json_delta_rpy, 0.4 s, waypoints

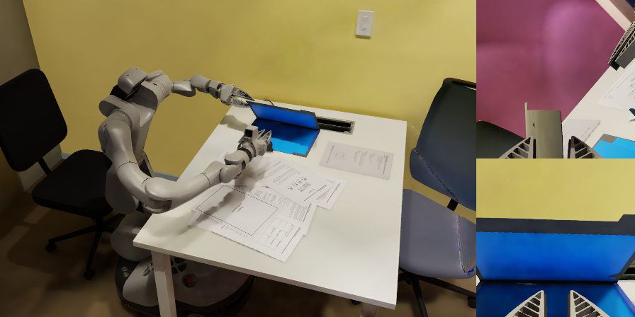R 461 255 131, 9 99 -12, 100 -9 4, 17. L 317 453 159, 93 -36 1, -25 -66 -71, 25. Camera 932 -1404 1175, -28 78 -56, 94 34 0

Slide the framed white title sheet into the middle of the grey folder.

{"right": {"position": {"x": -1.8, "y": -29.2, "z": 49.3}, "rotation": {"roll": 7.0, "pitch": -6.2, "yaw": 0.0}, "grip": 0.15}, "left": {"position": {"x": 0.0, "y": -0.2, "z": 0.2}, "rotation": {"roll": -0.1, "pitch": 0.0, "yaw": 0.0}, "grip": 0.22}}
